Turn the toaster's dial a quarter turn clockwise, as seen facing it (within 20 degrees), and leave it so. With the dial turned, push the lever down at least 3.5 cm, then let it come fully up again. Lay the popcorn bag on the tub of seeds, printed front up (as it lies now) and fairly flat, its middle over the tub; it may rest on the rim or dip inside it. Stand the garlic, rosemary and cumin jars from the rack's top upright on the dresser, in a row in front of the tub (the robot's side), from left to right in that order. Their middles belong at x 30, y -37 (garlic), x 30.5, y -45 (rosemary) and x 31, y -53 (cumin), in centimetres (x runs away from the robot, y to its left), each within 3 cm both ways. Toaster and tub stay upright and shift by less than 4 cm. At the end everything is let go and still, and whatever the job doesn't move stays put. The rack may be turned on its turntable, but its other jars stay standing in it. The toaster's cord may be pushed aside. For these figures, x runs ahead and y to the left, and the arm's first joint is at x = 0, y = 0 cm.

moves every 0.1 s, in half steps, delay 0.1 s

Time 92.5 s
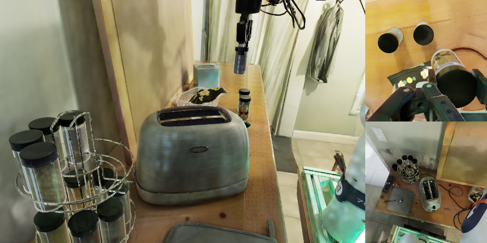C526 R549544466499600499458498409044e605461361

R558550671502524498490
R556550671502524498490
R552562664502522500490
R546576659502522502490
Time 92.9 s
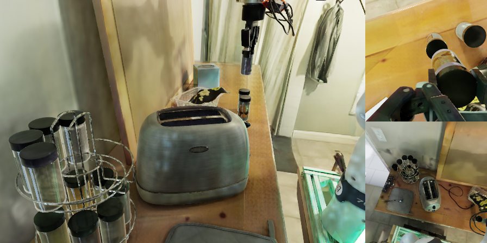C526 R559551489501600500447500415044e596464376

R529612619502516502490
R515642584500510502490
R501654549
R495650526
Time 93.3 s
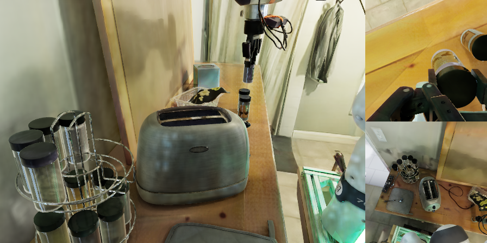C526 R564568503502600499441500419044e590469389

R496620513
R497590504
R498564502503500507490
R498550500505500507490
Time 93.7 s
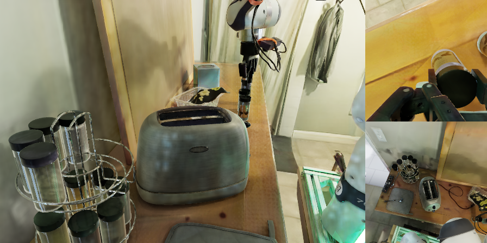C526 R564585504503600498441500419044e586473396

R498532498505500507490e496502501
R498522498503500507490e496500497
R501512496
R498508498
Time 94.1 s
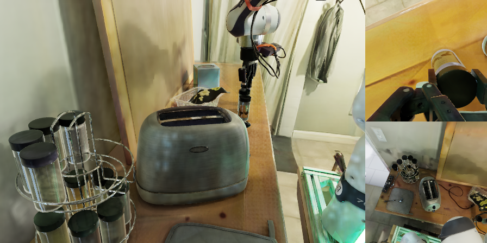C526 R564588505502600499442500419044e585474397

R498508498
R498508498
R501508496
R501504496
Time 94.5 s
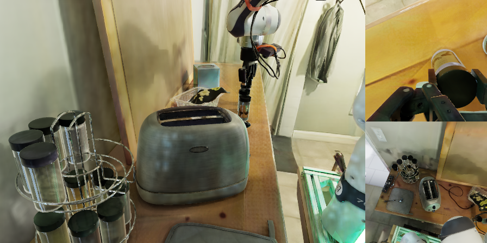C526 R563588505500600499442500419044e585474397

R501504496
R501504496
R501502496
R501502496
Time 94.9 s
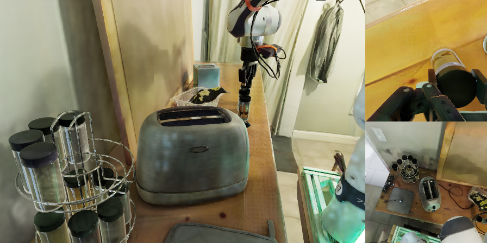C526 R563588505500600500442500419044e585474397

R501502496
R501502496
R501502496500500500522
R501502496500500500522
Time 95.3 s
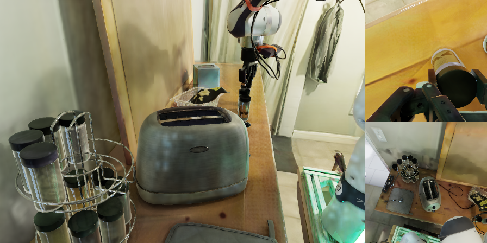C526 R563588505500600500442500419044e585474397

R501502496498500500522
R500500498500500500515
R497494504500500500506
R497492506
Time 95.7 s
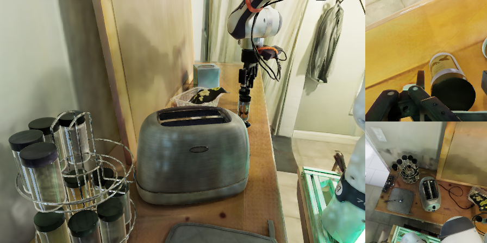C526 R564590504500600500441500419066e585474397

R497492504
R497492506
R497492504
R499494504
R500496502
hold
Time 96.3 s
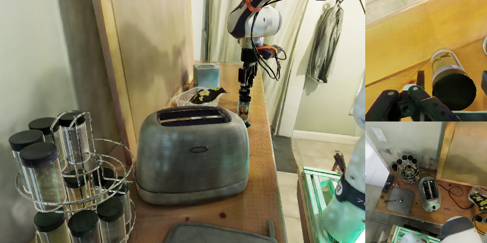C526 R563589505500600500442500419066e585474397

R500476498
R501454496
R501412494
R503380492
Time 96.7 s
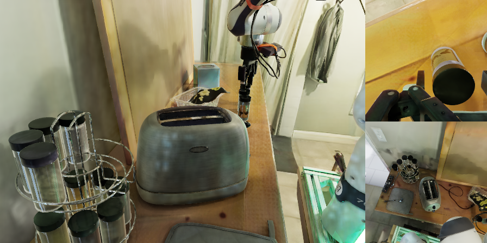C526 R563584505499600500442499419066e586472395

R498356477
R494348464
R487354447499504494500
R481366436499504494500
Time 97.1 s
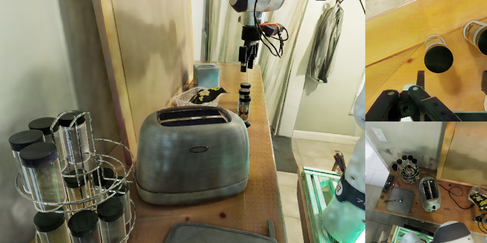C526 R560562502497600500443498418066e590468388

R484392440499506494500
R489414449501506494500
R497452469501506494500
R505480485499506494500
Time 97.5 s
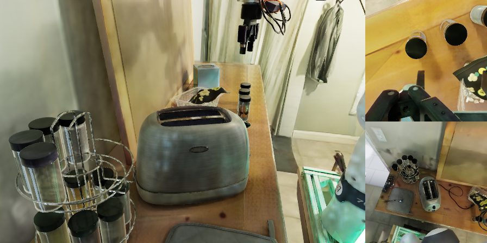C526 R557546494497600500443498418066e594465380

R509500494499506492500
R511510498499506492500
R508510499499504492500
R508510499499504494500
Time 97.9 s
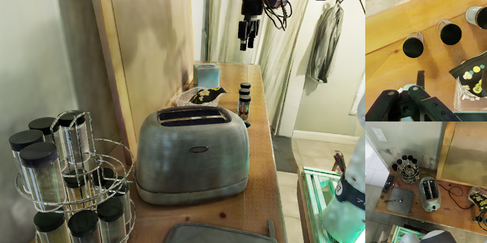C526 R557545493498600500443499418066e594464379

R506508499499504494500
R504508501
R502506502
R500504502
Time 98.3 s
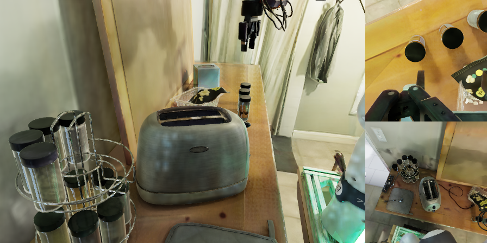C526 R558546493500600500441500419066e594464379

hold
hold
hold
hold
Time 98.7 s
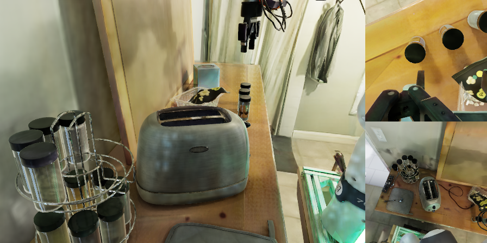C526 R558546493501600499441500419066e594465379

hold
hold
hold
hold
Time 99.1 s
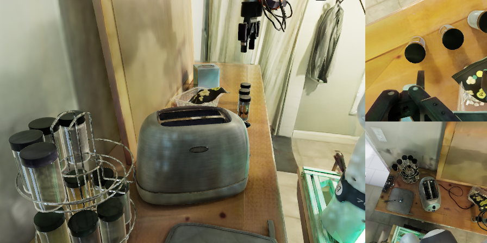C526 R558546493501600499441500419066e594465379

hold
hold
hold
hold
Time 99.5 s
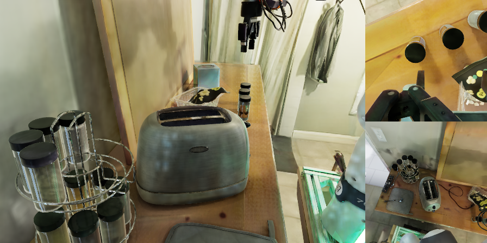C526 R558546493500600500441500419066e594465379

hold
hold
hold
hold
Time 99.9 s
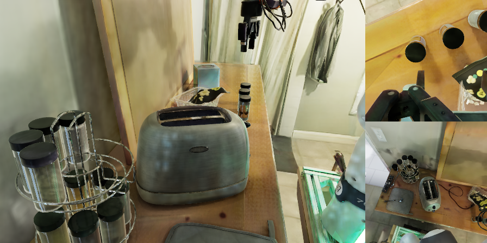C526 R558546493500600500441500419066e594465379

done
